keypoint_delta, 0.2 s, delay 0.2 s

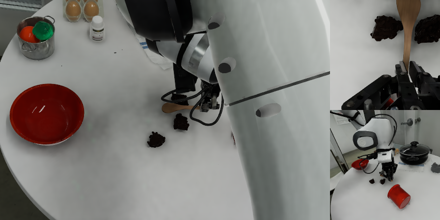R 221 814 594, 1 100 -1, -4 1 100, 9. Camera 862, 12 81 57, 99 -15 0

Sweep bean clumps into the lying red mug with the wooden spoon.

R497529507500500511496500492
